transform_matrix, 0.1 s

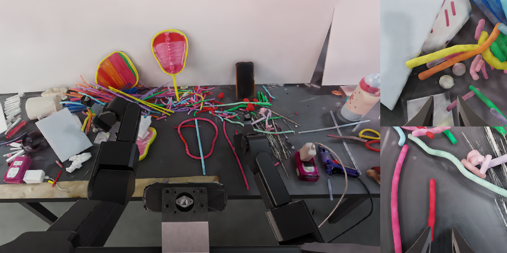R 521 -197 16, 66 5 -75, 7 -100 0, 21. L 582 356 58, 22 66 -72, 95 -31 0, 24. Camera -21 -14 745, 65 2 -76, -1 -100 -3
right matrix: 0.750 0.073 0.658 0.521 0.056 -0.997 0.046 -0.197 0.660 0.002 -0.752 0.016; gripper: 0.021
left matrix: 0.224 0.950 0.216 0.582 0.681 -0.311 0.663 0.356 0.698 -0.001 -0.717 0.058; gripper: 0.024

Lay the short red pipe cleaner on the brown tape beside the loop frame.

right matrix: 0.734 0.081 0.675 0.524 0.056 -0.997 0.058 -0.189 0.677 -0.005 -0.736 0.027; gripper: 0.024
left matrix: 0.224 0.950 0.216 0.582 0.682 -0.311 0.662 0.356 0.696 0.000 -0.718 0.058; gripper: 0.025
